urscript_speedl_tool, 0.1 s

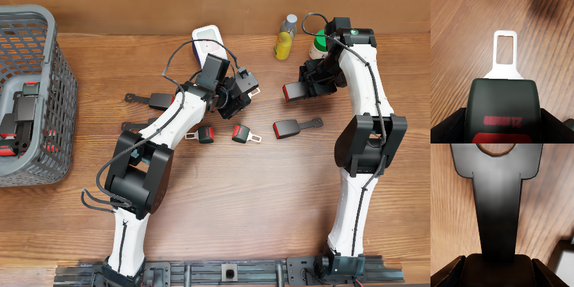R 277 804 475, -21 97 8, 24 13 -96, 47. L 78 806 441, 53 76 37, 50 6 -86, 50. Camera 888, 1 94 35, 100 -1 0

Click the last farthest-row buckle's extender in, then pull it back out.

speedl(in_tool([0.003, -0.026, 0.086, -0.07, -0.02, 0.03]), a=5) # right
rq_move(177) # right
speedl(in_tool([-0.052, -0.036, 0.058, -0.01, -0.03, -0.07]), a=5) # left
rq_move(178) # left
